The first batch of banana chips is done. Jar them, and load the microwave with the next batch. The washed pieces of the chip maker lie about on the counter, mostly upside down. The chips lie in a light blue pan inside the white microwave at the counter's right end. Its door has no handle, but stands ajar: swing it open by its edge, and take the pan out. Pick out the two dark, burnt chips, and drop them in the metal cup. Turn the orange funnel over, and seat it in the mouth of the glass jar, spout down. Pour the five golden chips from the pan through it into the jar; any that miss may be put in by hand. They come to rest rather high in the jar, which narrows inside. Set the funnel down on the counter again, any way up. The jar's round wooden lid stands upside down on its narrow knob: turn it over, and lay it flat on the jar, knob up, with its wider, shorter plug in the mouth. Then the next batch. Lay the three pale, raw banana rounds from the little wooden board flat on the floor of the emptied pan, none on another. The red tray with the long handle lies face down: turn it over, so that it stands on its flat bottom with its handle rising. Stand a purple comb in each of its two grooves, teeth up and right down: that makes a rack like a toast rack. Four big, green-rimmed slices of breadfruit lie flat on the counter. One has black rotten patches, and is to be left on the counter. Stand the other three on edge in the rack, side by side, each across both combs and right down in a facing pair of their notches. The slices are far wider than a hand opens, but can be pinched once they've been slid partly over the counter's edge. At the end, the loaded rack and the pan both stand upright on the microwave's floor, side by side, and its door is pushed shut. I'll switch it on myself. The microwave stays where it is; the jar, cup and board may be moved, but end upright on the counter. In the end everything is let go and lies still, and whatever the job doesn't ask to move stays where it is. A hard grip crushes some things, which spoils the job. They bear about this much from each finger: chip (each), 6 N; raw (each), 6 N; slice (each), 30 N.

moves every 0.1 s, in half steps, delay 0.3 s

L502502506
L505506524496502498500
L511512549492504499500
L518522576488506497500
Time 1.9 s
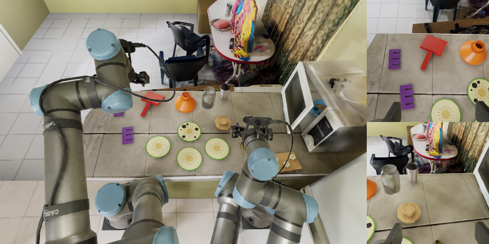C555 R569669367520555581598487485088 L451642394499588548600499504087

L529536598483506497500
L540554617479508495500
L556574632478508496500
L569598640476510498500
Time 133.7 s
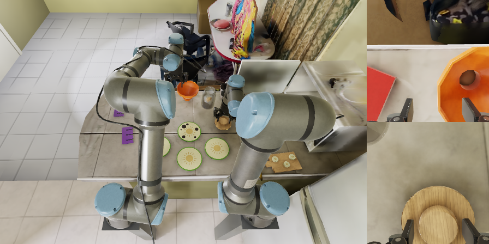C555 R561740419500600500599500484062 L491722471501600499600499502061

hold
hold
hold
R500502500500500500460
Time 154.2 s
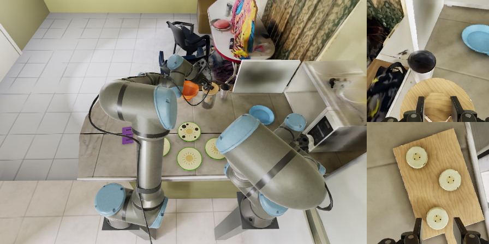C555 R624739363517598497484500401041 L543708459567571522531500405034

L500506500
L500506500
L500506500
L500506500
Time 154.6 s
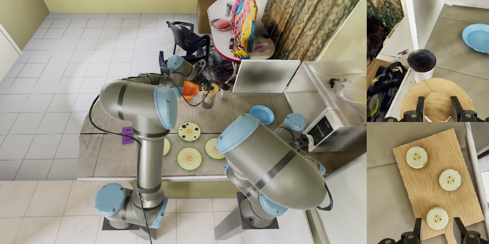C555 R624739363517598497484500401041 L543709459567571522531500405034

L500506500
L500506500
hold
hold
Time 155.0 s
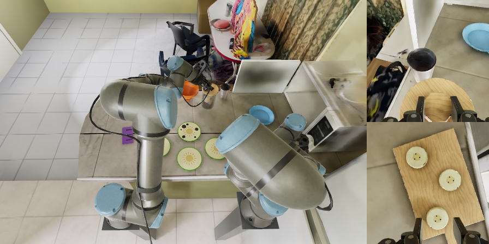C555 R624739363517598497484500401041 L543710459567571522531500405034

hold
hold
L500500500500500500522
L500498500500500500522
L500486500500500500522
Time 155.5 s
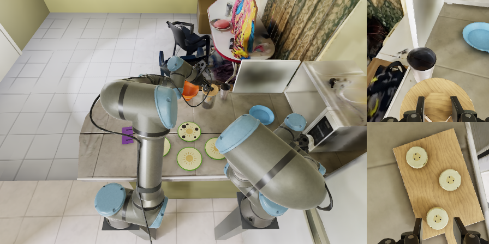C555 R624739363517598497484500401041 L543710459567571522531500405034

L500474500500500500517
L501464502500500500505
L501462502
L500462500
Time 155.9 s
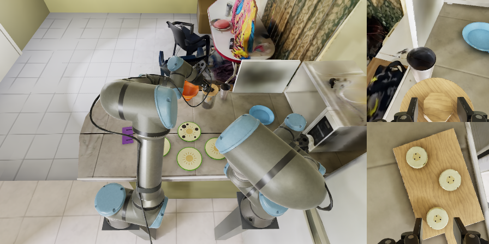C555 R624739363517598497484500401041 L543710459567571522531499405053

L500470500
L500482500
L501492502
L500494500
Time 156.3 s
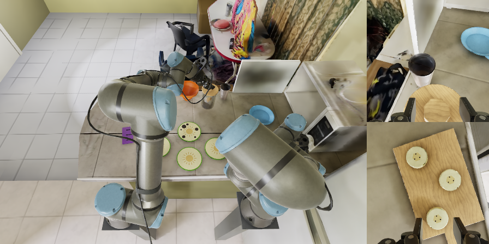C555 R624739363517598497484500401041 L543704459567571522531499405055

L500494500
L500496500
hold
hold
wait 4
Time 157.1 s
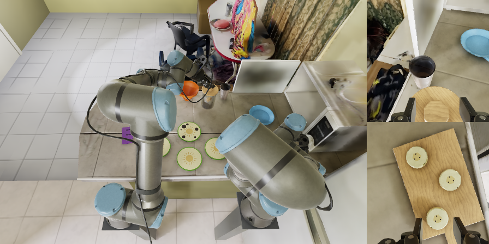C555 R624739363517598497484500401041 L543702459567571522531499405055

L461514504493490507500
L372548501479468522500
L294576488466448535500
L307570479469450532500
L397536483483474517500
L471510494495492506500
hold
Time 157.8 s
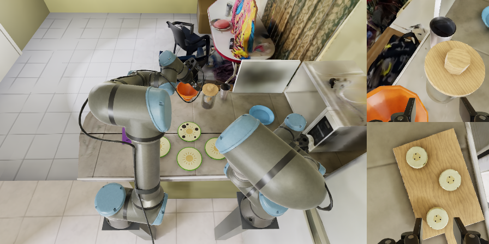C555 R624739363517598497484500401041 L519711458551582524551493414055

hold
hold
hold
L472514505495494504500
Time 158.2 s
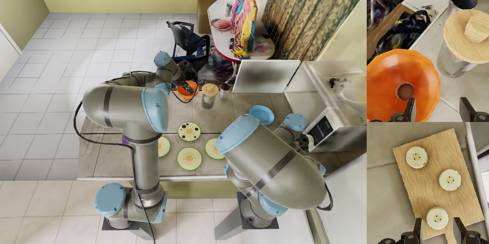C555 R624739363517598497484500401041 L511714456545586523558492419055

L398548512483476517500
L302588512467452533500
L230610495457436546500
L213604470455434550500
L245580454458442545500
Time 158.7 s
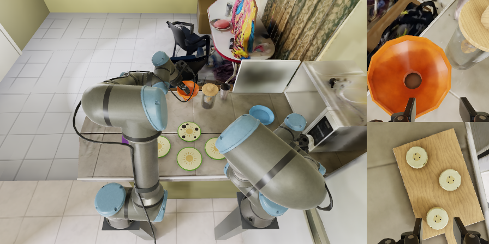C555 R624739363517598497484500401041 L500719457537590521565491425055

L328550459471462531500
L420522478488482514500
L481508494
hold
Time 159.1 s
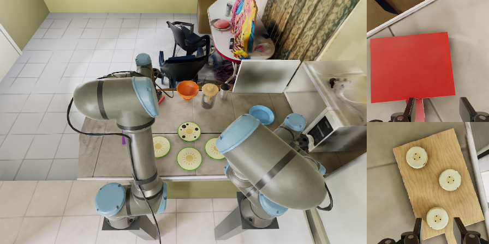C555 R624739363517598497484500401041 L453735452504600504590498457055

hold
hold
R500506500500500500495
R502510499500500500495
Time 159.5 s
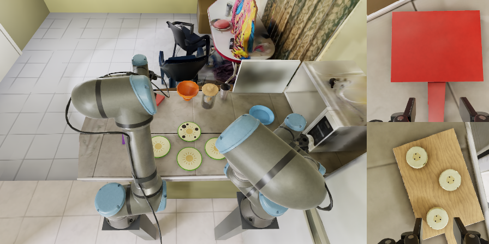C555 R624739363517598497484500401041 L447737451500600501592500461055

R502514499
R502512499
R500510500
R502510499
R502510499
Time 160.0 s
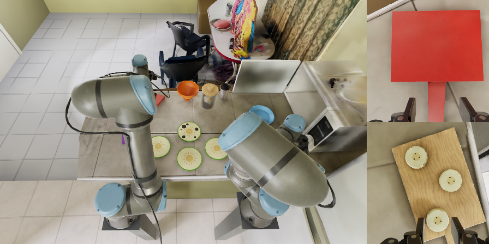C555 R625740363518598497484500401036 L446737451500600501592500462055

R502510499
R500508500
R500506500
R500506500
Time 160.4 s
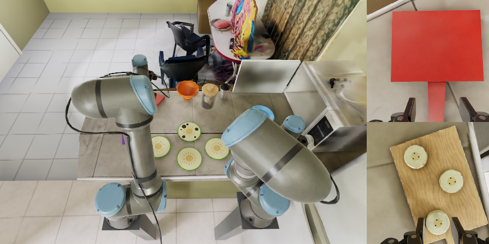C555 R625742363518598497484500401036 L446737451500600501592500462055

R500506500
R500506500
R502506499
R500506497
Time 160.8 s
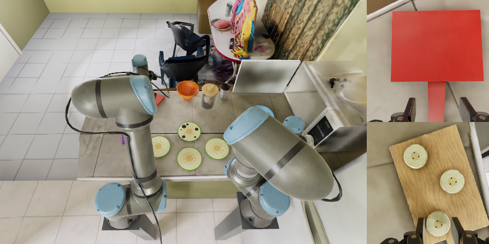C555 R625743363518598497484500401036 L446737451500600501592500462055

R500508497
R500506500
R500506500
R500506500
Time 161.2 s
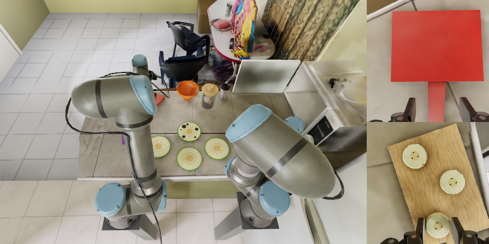C555 R625744362518598497484500401036 L446737451500600501592500462055

R500504500
hold
hold
hold
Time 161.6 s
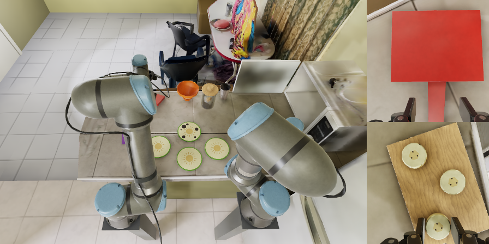C555 R625745362518598497484500401036 L446737451500600501592500462055

hold
R500500500500500500495
R500500500500500500495
R500500500500500500495
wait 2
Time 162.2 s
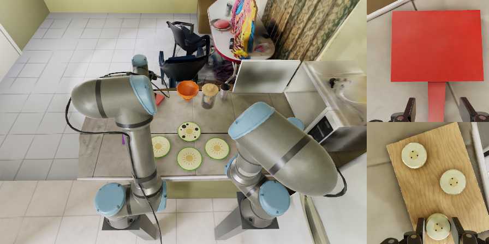C555 R625745362518598497484500401034 L446737451500600501592500462055

hold
R500488500
R500476500
R501466502
R501472502
R501484502
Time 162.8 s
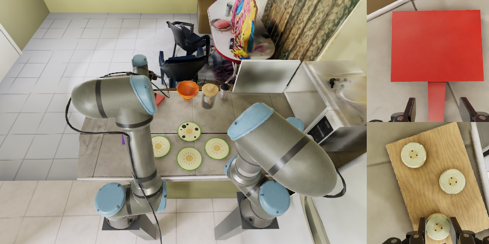C555 R625744362517598497484500401032 L446737451500600501592500462055

R500494500
hold
hold
hold
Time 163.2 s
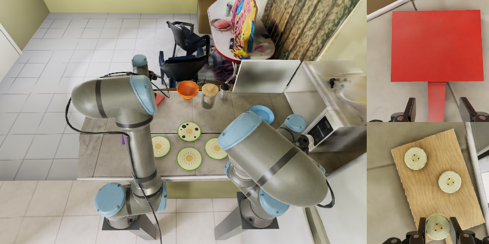C555 R625740362517598497484500401032 L446737451500600501592500462055

hold
R512490523500496500500
R533474577500484500500
R549466630500476500500
R538476625498476501500
R517490569498488501500
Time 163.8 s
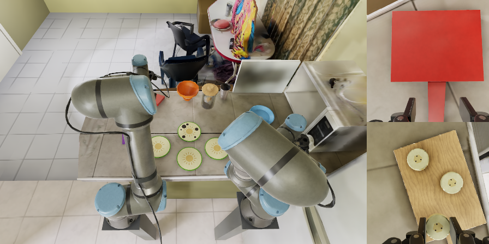C555 R626738365518598498486500401032 L446737451500600501592500462055

R503498518
hold
hold
hold
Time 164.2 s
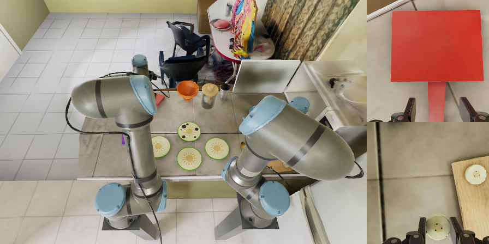C555 R632734383517598499497500400032 L446737451500600501592500462055

R504498512500498500500
R510494552500492500500
R517494606500482500500
R516498656500474500500
R506510686500470500500
R489522697500470500500
R474534686500472500500
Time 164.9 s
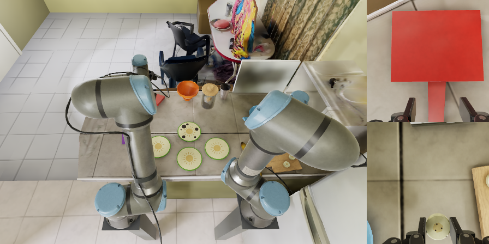C555 R634733395517598501504500400032 L446737451500600501592500462055

R467536652500476500500
R472528599500484500500
R484514543500492500500
R494504512
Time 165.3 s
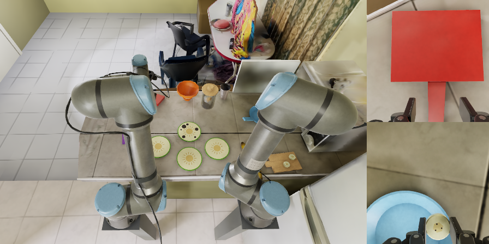C555 R633736426517598504520500402032 L446737451500600501592500462055

hold
hold
hold
hold
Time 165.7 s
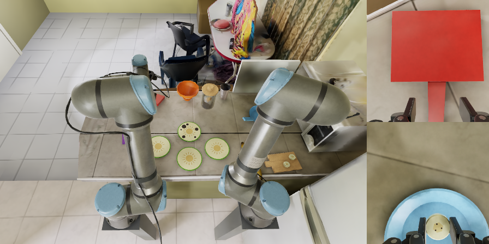C555 R630740438517598505527500404032 L446737451500600501592500462055

R500506500
R500512500
R500514500
R500514500
R500512500
R500512500
R499510498
R499510498
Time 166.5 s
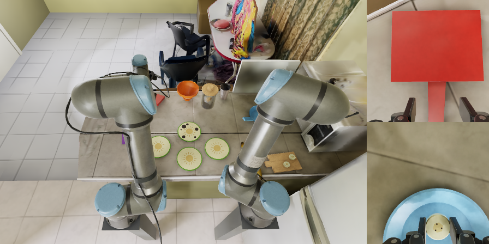C555 R630742438517598505527500404032 L446737451500600501592500462055

R499508498
R500508500
R500508500
R499508498
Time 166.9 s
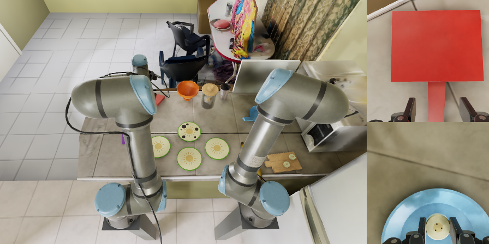C555 R630743438517598505527500404032 L446737451500600501592500462055

R499506498
R499506498
R500508500
R500508500
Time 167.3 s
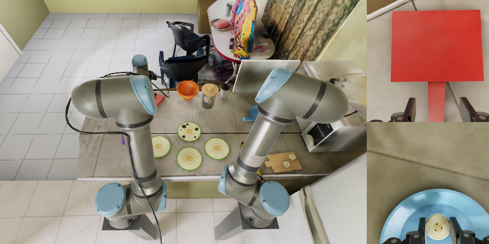C555 R630745438517598505527500404032 L446737451500600501592500462055

R499508498
R499506498
R499506498
R500506500
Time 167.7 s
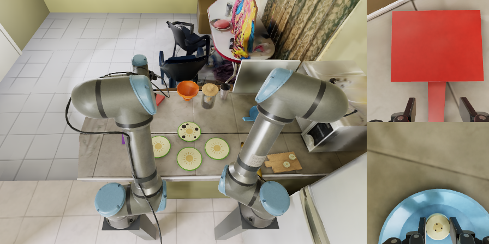C555 R630746438517598505527500404032 L446737451500600501592500462055

R500504500
hold
hold
hold
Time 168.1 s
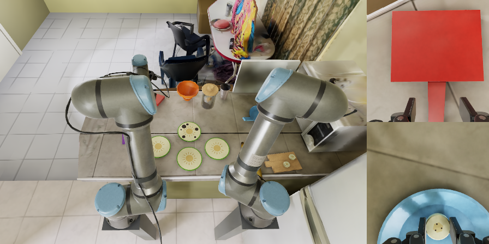C555 R630746438517598505527500404032 L446737451500600501592500462055

R500500500500500500505
R500500500500500500505
R500488500
R500476500
R500464500
R501464502
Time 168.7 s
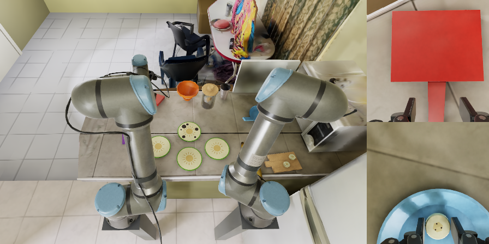C555 R630747438517598505527500404036 L446737451500600501592500462055

R501470502
R501482502
R501492502
hold
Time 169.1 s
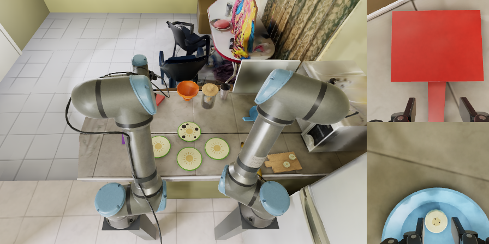C555 R630742438517598505527500404037 L446737451500600501592500462055

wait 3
R503490483
R507476438500502500500
R509460375500504500500
R503456323500506500500
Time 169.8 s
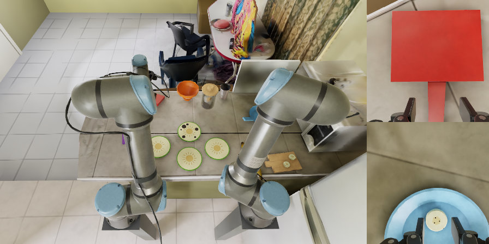C555 R630740438517598505527500404037 L446737451500600501592500462055

R489464296500506500500
R471482292500506500500
R460500312500506500500
R458512350
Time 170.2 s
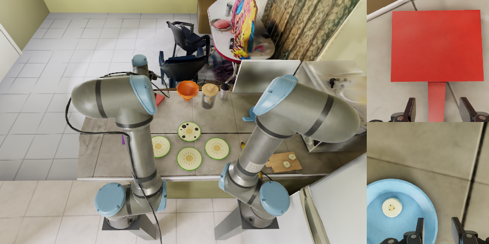C555 R630734414517598504525500403037 L446737451500600501592500462055

R469514406
R484508457
R497502490
hold
